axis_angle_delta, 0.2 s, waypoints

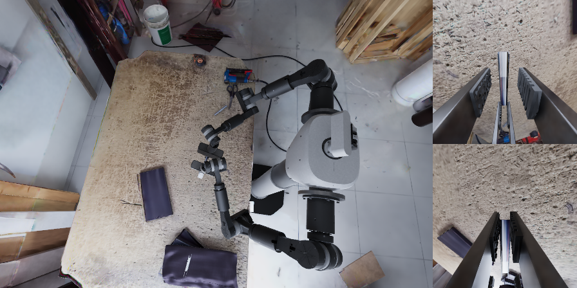R 524 -12 136, 18 5 -98, -97 18 -17, 12. L 538 78 160, 16 -12 -98, 97 -18 18, 32. Camera 419 311 1436, 5 -30 -95, -99 -16 0

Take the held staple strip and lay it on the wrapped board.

right position: 0.0 0.0 0.0; rotation: 0.17 -0.47 -0.87 0.2; gripper: 0.0
left position: 0.1 0.0 -0.8; rotation: 0.30 0.88 0.36 0.5; gripper: 3.1
